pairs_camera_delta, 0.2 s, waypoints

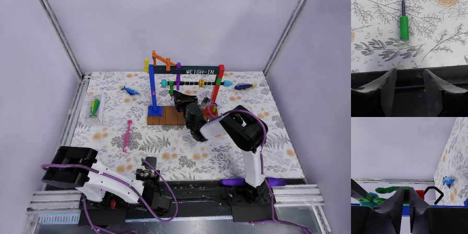R 3 -116 967, -19 -82 55, -3 56 83, 10. L -112 270 865, 1 -29 96, 100 6 1, 40. Camera 899, 2 -57 -82

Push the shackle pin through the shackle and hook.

R: rotation rx=+0.0 ry=-0.1 rz=+0.0 grip=-10 | L: position x=-3 y=-15 z=+6 rotation rx=+8.3 ry=+0.3 rz=-2.5 grip=+1
